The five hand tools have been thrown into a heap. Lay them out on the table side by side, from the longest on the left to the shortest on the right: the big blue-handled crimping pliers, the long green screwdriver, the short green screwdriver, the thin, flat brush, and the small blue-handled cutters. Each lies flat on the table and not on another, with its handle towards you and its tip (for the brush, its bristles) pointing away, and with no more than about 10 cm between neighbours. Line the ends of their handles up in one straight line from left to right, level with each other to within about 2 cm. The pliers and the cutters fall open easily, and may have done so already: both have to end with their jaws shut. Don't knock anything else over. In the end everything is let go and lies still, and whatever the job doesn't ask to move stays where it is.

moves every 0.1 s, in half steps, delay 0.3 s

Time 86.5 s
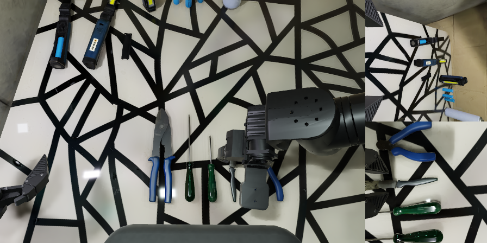C576 R536705279500600499400500509033e609593274 L422673284522556580596501473108e428632150

hold
hold
hold
R490478505500498500514
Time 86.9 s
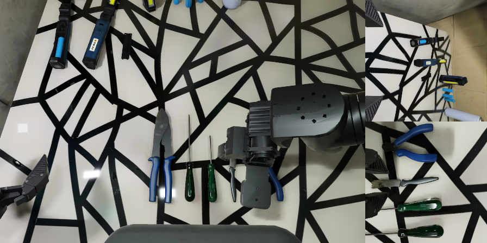C576 R535702280500600500400500509033e611591273 L422673284522556580596501473108e428632150

R481460508500496500514
R463432517502494500534
R457418519502492500528
R452410526504490502540
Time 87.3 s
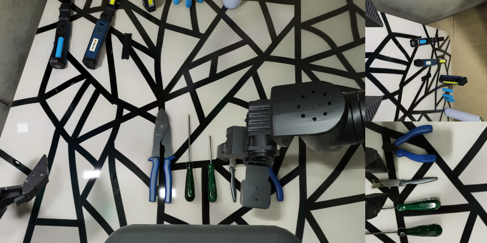C576 R534700280500600499400500509040e611590274 L422673284522556580596501473108e428632150

R452410526502490502532e481476510
R460426523502492502535e485486509
R465442519502496502523
R483470509502498500513
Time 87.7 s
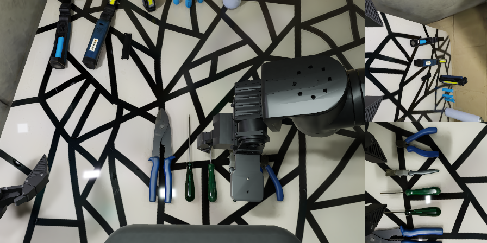C576 R527684282501600499400501503079e607584276 L422673284522556580596501473108e428632150

R493488509502498500505
hold
hold
hold
